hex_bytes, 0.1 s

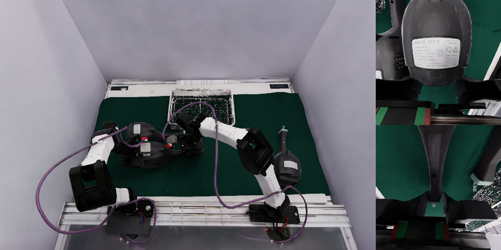R 4 923 442, -22 97 -5, -16 1 99, 39. L -273 902 405, 53 84 14, 12 9 -99, 73. Camera 964, -3 84 54, 100 4 0

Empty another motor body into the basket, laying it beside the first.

7FE7C37437D07D7891FFF86B77C7D589881F986A0E
